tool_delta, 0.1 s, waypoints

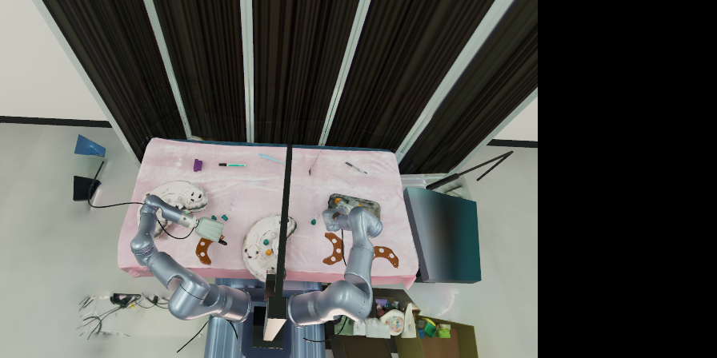R 371 1338 616, -37 92 12, 55 11 83, 29, tips -20 94 119, -36 122 139, -40 79 98, -51 82 79, -68 78 74. L -205 1261 444, 0 100 -1, 94 0 -35, 98, tips -8 64 138, 3 154 140, 15 78 86, 28 81 72, 46 79 68. Camera 1382, 2 86 51, 100 -3 0

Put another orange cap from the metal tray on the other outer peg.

R496503509500500500506t500501499i500500500 L501500500500500500504t500501500i500499500
